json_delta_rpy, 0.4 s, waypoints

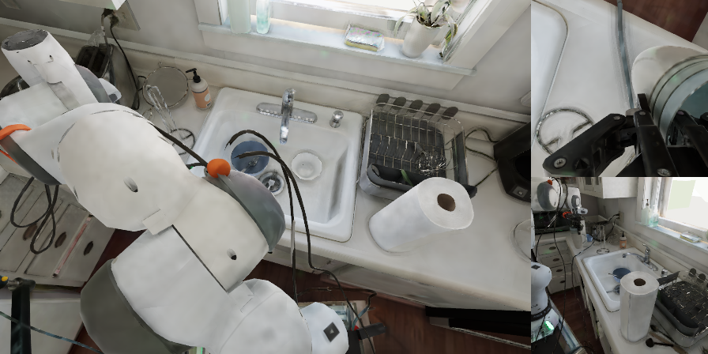R 505 451 204, -1 10 -100, -11 99 10, 10. Camera 103 36 809, 45 -3 -89, -4 -100 1

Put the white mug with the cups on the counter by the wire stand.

{"arm": {"position": {"x": 5.8, "y": 34.0, "z": -24.0}, "rotation": {"roll": -0.1, "pitch": 0.6, "yaw": -0.7}, "grip": 0.00}}
